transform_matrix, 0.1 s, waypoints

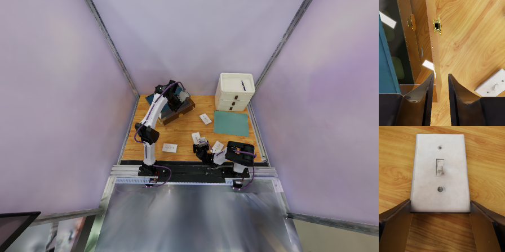R 213 -41 25, 91 26 -33, 28 -96 1, 69. L 396 137 242, 29 -31 -91, -84 -53 -9, 16. Camera -158 25 954, 50 1 -86, 2 -100 0
right matrix: 0.311 0.284 0.907 0.213 0.106 -0.959 0.264 -0.041 0.945 0.014 -0.328 0.025; gripper: 0.069
left matrix: 0.455 -0.843 0.287 0.396 -0.789 -0.531 -0.308 0.137 0.412 -0.086 -0.907 0.242; gripper: 0.016

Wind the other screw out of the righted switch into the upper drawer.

right matrix: 0.307 0.285 0.908 0.213 0.110 -0.958 0.264 -0.041 0.945 0.019 -0.326 0.025; gripper: 0.056
left matrix: 0.504 -0.837 0.214 0.369 -0.804 -0.545 -0.238 0.107 0.316 -0.053 -0.947 0.231; gripper: 0.015
